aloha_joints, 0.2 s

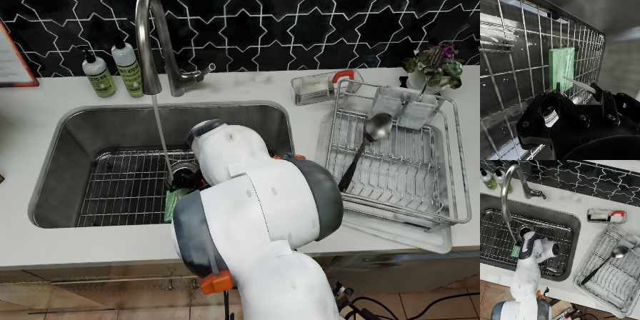R joints -30 39 -2 -112 77 132 -51, 211 589 92, -51 52 -69, -48 49 73, 67. Camera 2 143 993, 40 36 -84, 67 -75 0
[-0.520, 0.676, -0.037, -1.953, 1.350, 2.308, -0.894, 0.76]

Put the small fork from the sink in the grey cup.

[-0.539, 0.635, -0.087, -1.979, 1.275, 2.248, -0.898, 0.75]
